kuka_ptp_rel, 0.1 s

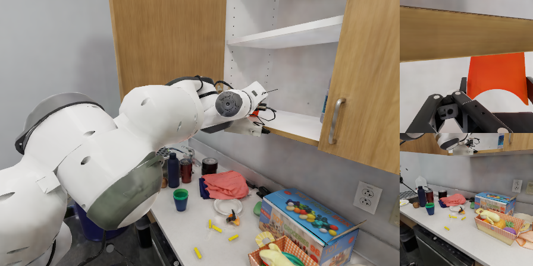R joints -43 38 83 -99 24 185 -61, 760 298 562, 72 67 -17, -68 74 1, 72. Camera 248 -382 700, 36 88 -30, 93 -37 0

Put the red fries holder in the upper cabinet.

PTP_REL {A1 -0.04, A2 -0.12, A3 0.01, A4 -0.01, A5 0.06, A6 -0.11, A7 0.06}
GRIP(31.7)
